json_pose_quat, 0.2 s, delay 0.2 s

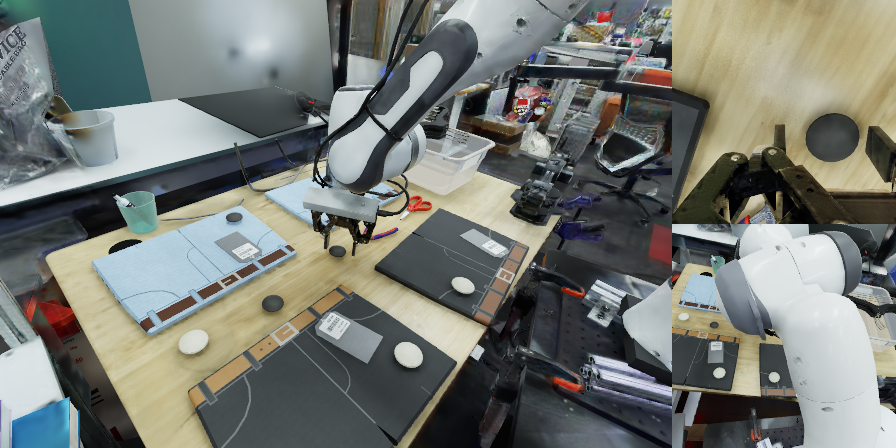R 590 97 23, -1 0 -100, 96 28 -1, 61. Camera 308 608 481, 42 -71 -56, -83 -55 7
{"arm": {"position": [0.590, 0.097, 0.023], "rotation": [0.003, -0.599, -0.801, 0.002], "gripper": 0.061}}

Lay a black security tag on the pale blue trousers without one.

{"arm": {"position": [0.596, 0.095, 0.016], "rotation": [-0.002, -0.598, -0.802, 0.001], "gripper": 0.060}}
